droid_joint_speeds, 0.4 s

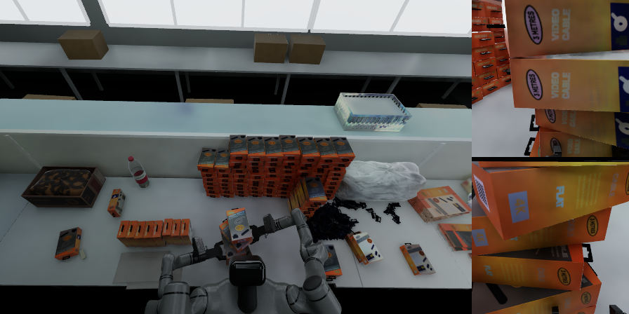R joints 45 106 -83 -30 -98 -84 70, 356 -52 121, -5 79 -61, 100 6 0, 66. L joints 1 -114 90 66 83 73 -76, 285 65 117, 31 -87 -38, -94 -34 0, 66. Camera -101 65 1353, 65 -4 -76, -4 -100 3

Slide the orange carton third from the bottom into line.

[0.00, 0.02, 0.01, 0.00, 0.00, 0.01, -0.01, 0.00, -0.40, 0.17, 0.00, -0.48, -0.17, 0.17, 0.18, 0.00]
